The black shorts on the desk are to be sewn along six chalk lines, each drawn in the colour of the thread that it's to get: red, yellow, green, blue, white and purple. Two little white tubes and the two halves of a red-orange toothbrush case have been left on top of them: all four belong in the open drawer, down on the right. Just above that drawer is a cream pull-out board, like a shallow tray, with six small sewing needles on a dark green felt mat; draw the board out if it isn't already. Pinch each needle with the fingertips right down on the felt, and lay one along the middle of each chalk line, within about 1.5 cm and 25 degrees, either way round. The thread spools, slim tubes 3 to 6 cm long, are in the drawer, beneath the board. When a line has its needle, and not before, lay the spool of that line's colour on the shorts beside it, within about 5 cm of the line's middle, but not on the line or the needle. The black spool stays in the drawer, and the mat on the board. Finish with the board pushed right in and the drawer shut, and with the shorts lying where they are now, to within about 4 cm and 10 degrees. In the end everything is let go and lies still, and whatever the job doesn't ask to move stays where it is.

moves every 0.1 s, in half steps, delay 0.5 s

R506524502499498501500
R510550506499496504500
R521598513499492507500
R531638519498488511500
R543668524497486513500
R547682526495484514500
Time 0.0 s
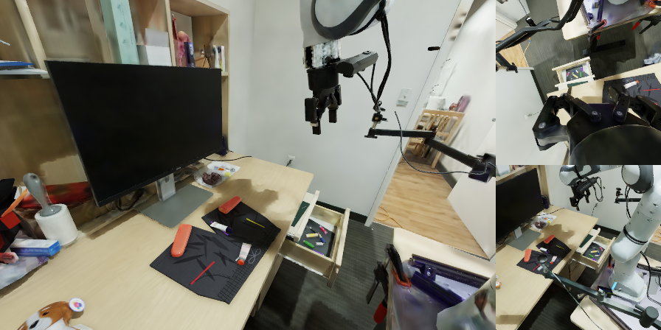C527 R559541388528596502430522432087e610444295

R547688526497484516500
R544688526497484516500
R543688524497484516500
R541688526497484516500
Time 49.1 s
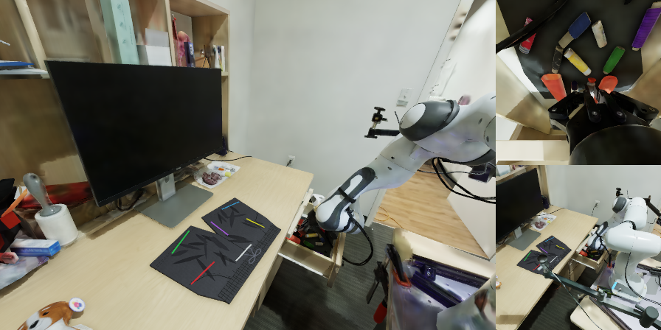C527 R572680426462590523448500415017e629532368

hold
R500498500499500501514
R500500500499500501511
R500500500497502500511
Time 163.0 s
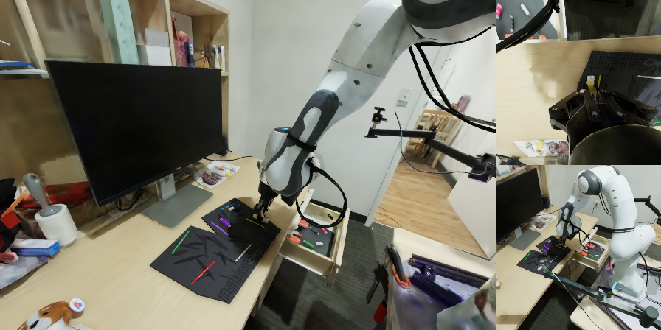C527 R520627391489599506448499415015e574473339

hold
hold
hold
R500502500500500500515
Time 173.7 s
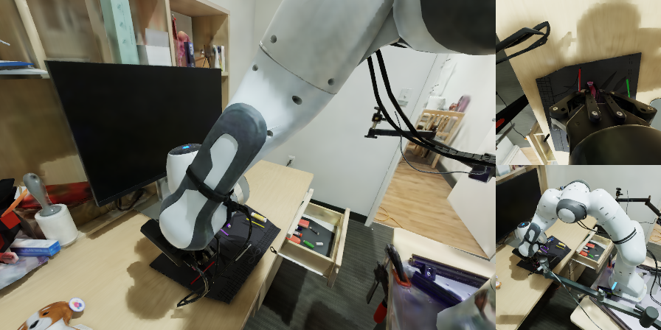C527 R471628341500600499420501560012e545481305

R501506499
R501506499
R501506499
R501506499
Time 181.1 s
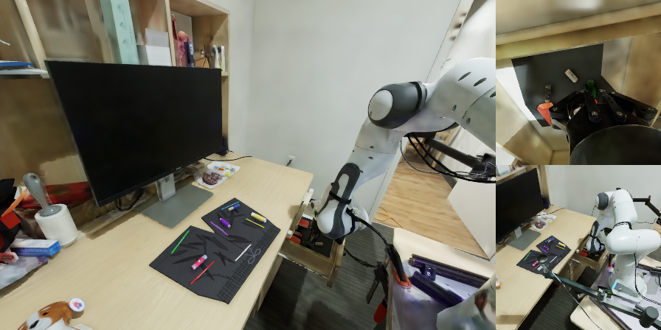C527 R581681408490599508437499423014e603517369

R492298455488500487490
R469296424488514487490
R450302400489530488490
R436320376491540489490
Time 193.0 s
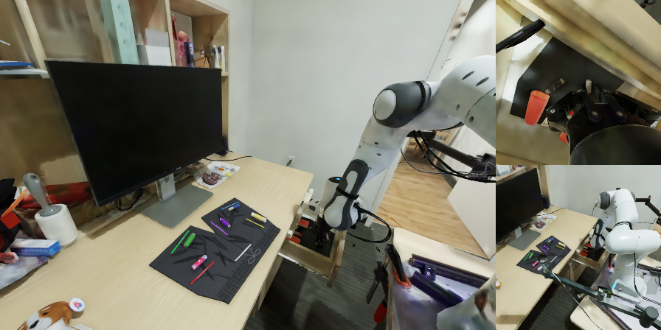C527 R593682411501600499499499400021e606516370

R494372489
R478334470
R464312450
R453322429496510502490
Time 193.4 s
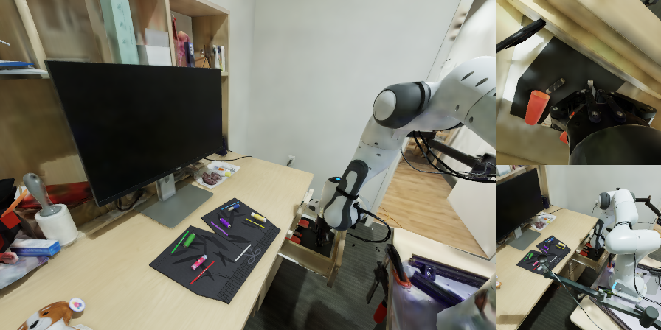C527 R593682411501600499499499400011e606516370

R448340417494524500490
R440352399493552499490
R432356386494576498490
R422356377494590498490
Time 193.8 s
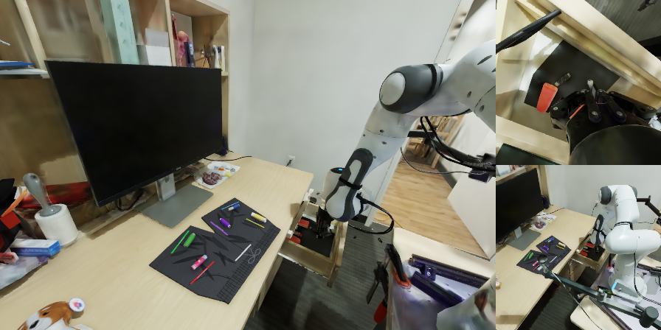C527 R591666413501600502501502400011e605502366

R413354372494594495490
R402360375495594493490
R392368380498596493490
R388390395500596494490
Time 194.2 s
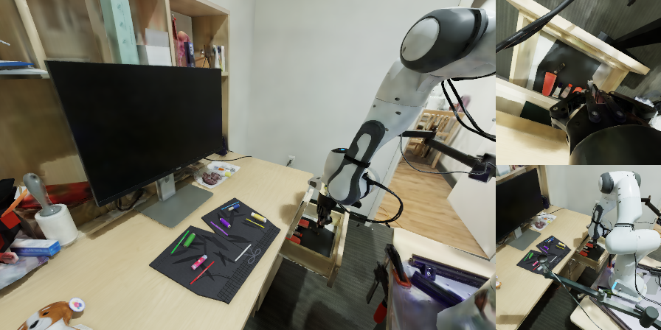C527 R584647404501600500487500401011e602484358

R391412409504598496490
R384436423505604497490
R374452434507610498490
R356472442506612500490
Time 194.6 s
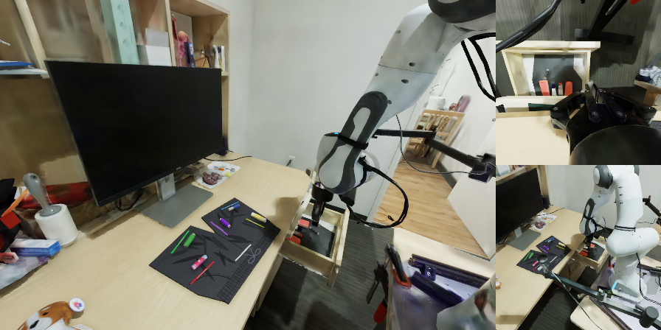C527 R570630388503600496445498417011e593467342

R343484448506614500490
R332494458504612501490
R329502466504610501490
R350510476503598500490
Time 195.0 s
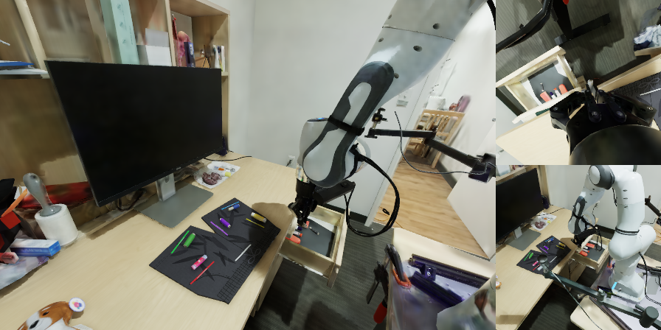C527 R548617373503600497409502459011e584458325

R373518483503586500490
R408522496501574499490
R434524503501566499490
R444542503500546500490
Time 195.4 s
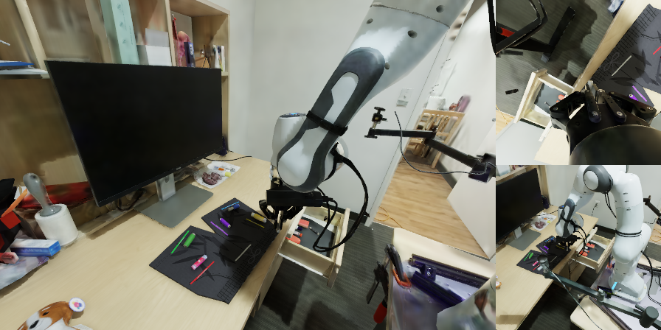C527 R524613364501600499401501513011e576458317

R443558501500528500490
R456568501499516499490
R466572505499510499490
R476564506500508500490
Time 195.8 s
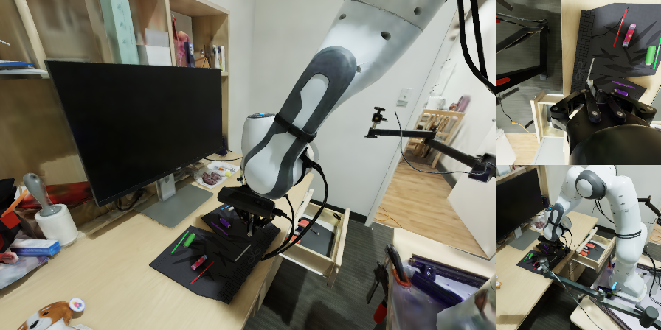C527 R507614360500600500413500549011e567462313

R481556507500506503490
R480546504500506503490
R482542502499506504490
R482532502499506504490
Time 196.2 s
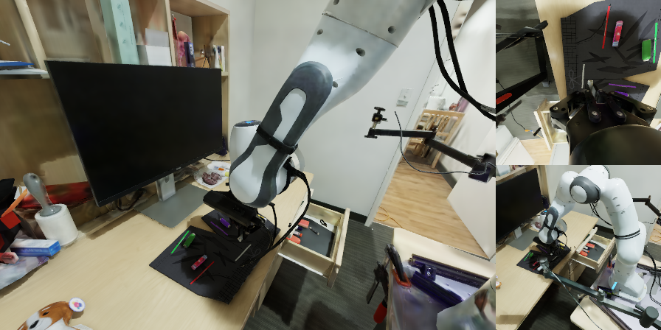C527 R502620359502600500418501558011e561467314

R483524501500506506490
R483516501500504506490
R486512501499504504490
R486510501499504504490
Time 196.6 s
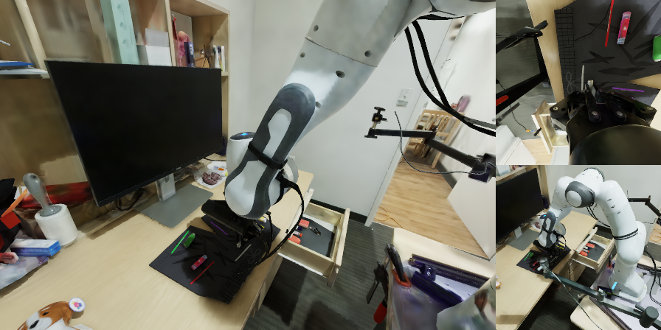C527 R502626360503600500419502558011e557471315

R486510501499504504490
R489510501
R493510502
R497506503
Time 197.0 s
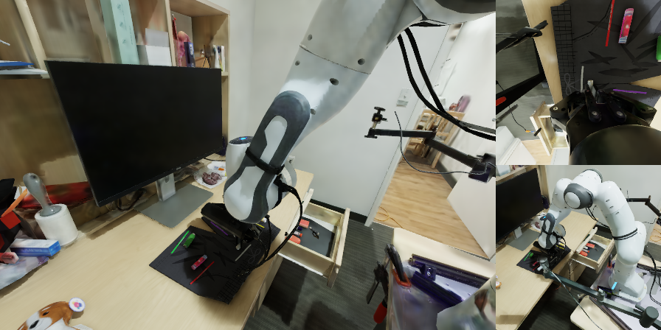C527 R502628360502600501419502558011e556472316

R499504501
hold
hold
hold
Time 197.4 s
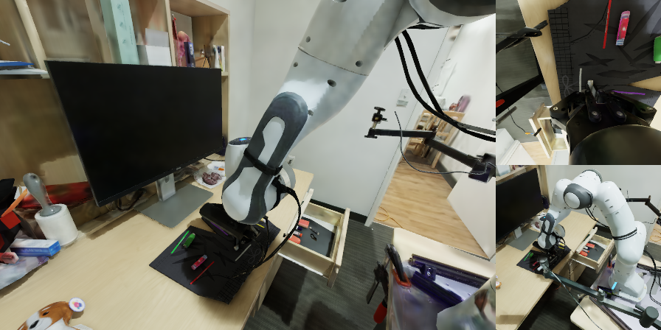C527 R500628360501600500419501559011e555473316

hold
hold
hold
hold
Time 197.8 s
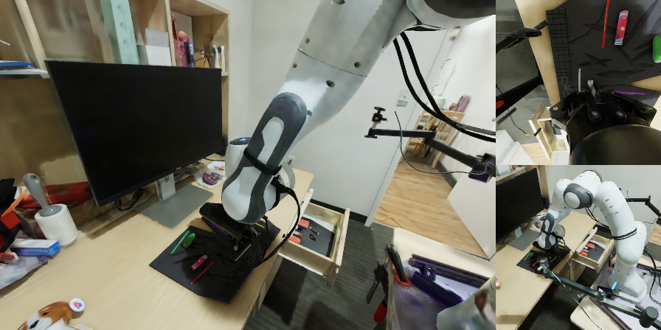C527 R500629360500600500420500560011e555473317

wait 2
R500504500500500500514
R500504500500500500514
R503480503500500500514
R506450502500500500506
R529430512500506500540
R555416519499512499540
R602424529497524497540
R640440536494532498540
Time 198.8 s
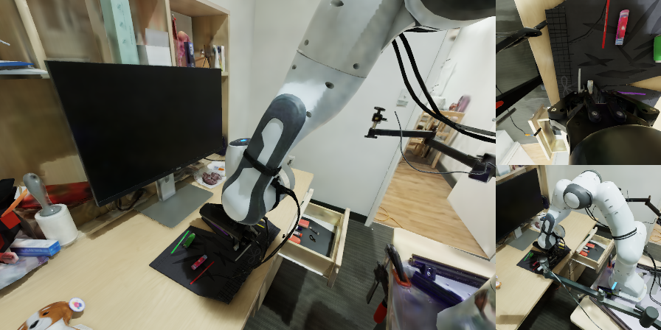C527 R500630360500600500420500560026e555473317

R671454542493538499539
R687464548494542500530
R693466551496542502521
R691468550496540502512
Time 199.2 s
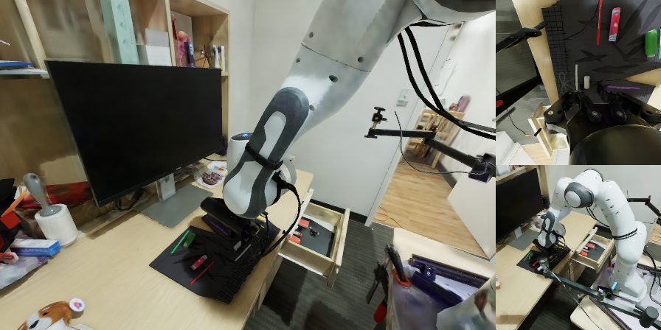C527 R501625363499600501422498562043e558471317

R687468548496540502500
R683468547497540503500
R678470546497540503500
R677476545496542504500
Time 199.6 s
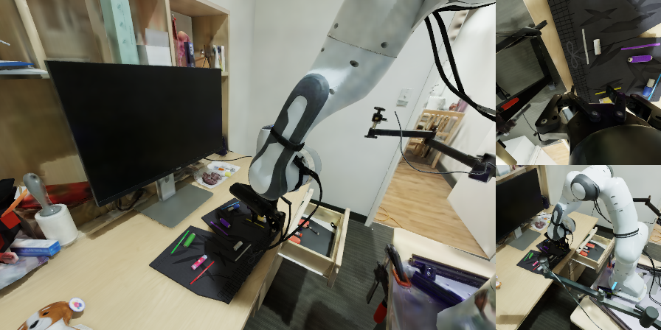C527 R523623373500600499437501578079e566466321

R677486539492546506500
R675498535488550508500
R672516527480556514500
R667534520474560520500
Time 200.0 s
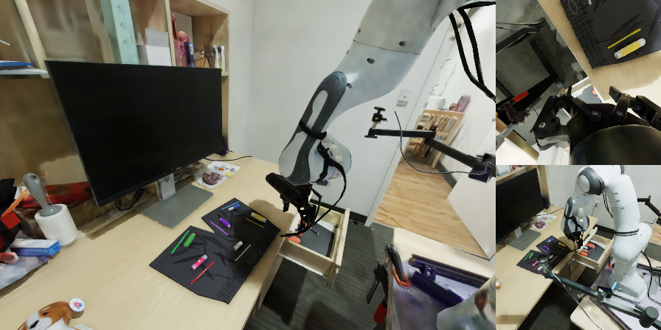C527 R551623384500600498457502590087e576463327

R660552519470566524500
R650566521469568529500
R640572523471568530500
R630574525475566531500
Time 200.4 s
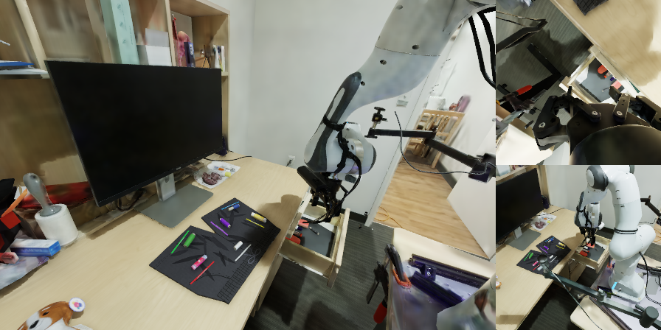C527 R578623392497600496483504598087e586463335

R603566525478558528500
R578554524482550527500e568574555
R548546524487534521500
R528540522492522515500
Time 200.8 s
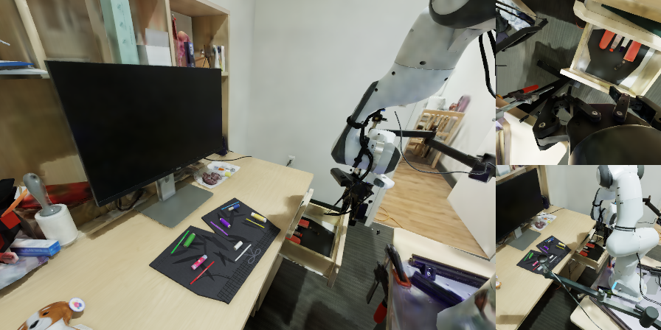C527 R609633394482597485523520595087e601470348

R508560524495508509500
R499580523498502506500
R491582519
R490574518
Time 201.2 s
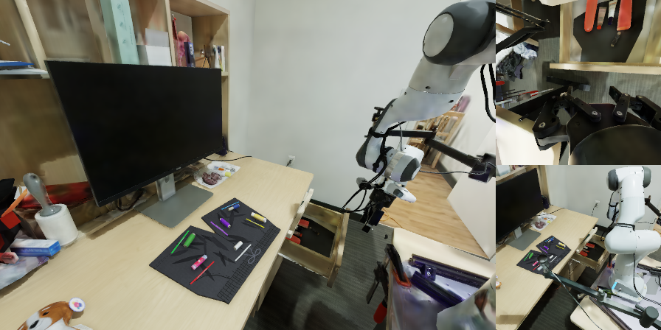C527 R624642396467593483545531584087e613480357

R495546517
R500518518
R478494531509500511500
R454482542514504518500
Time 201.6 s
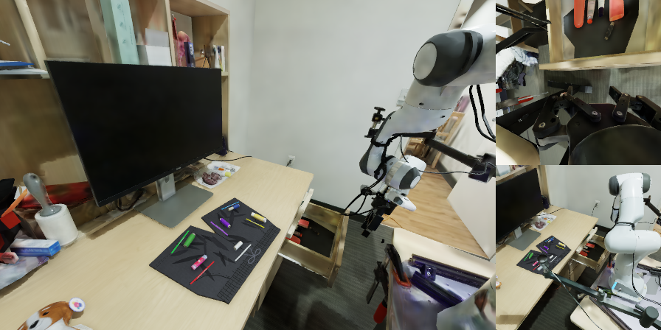C527 R627653398463591483550535579087e617490362

R424478558520508526500
R405478565522510533500
R395480570523510534500
R392482573525510535500
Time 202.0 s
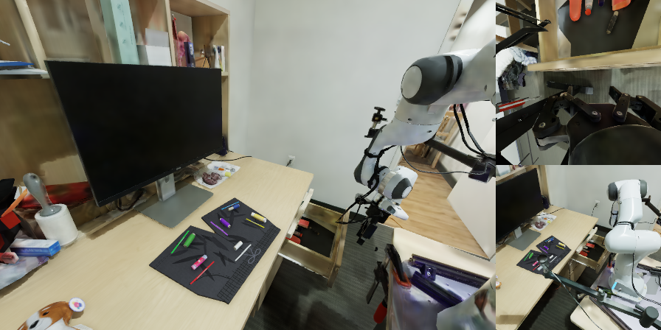C527 R626663398462591482550537578087e617500366

R380480581526510540500
R373478585528510541500
R370476586528510541500
R369474587528510541500
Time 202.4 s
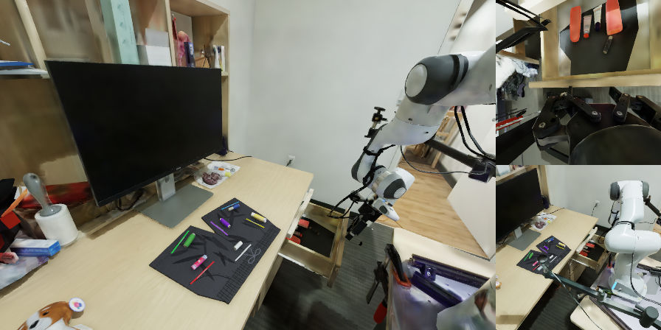C527 R616662405452587491551536578087e620501366

R379472582526510540500
R388472577528508538500
R404472569526506534500
R414472563523506531500
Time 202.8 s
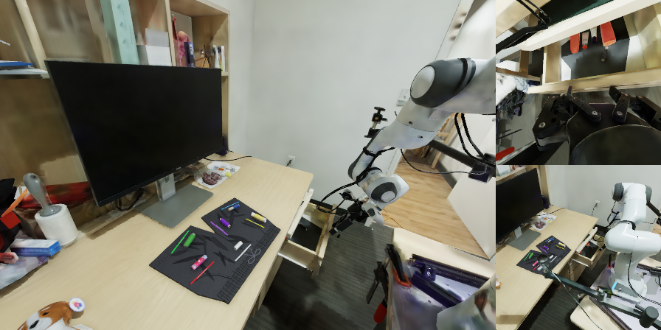C527 R600663414438579504552537577087e625505367

R423472560523506528500
R425470557523506528500
R425470557523506528500
R425470557523506528500
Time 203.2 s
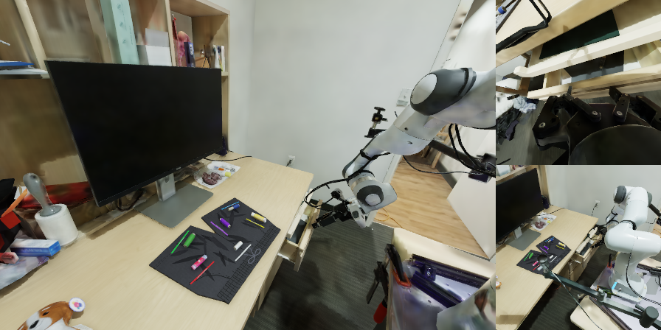C527 R584663423427567516552537577087e628512368

R423470560522508530500
R417468563523508531500
R420468560521506527500
R427468555518506524500
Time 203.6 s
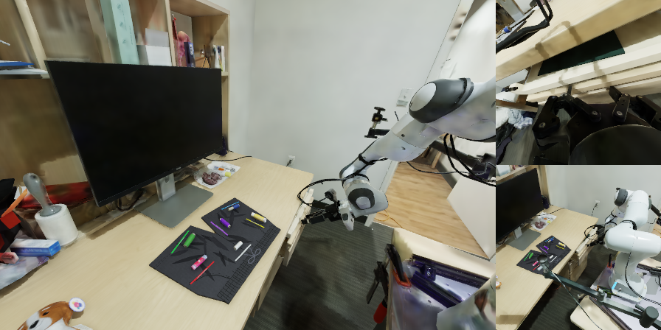C527 R574663429421556525551537577087e630518368

R438468549515504519500
R447466541512502513500
R453466538510498509500
R455466535509498508500
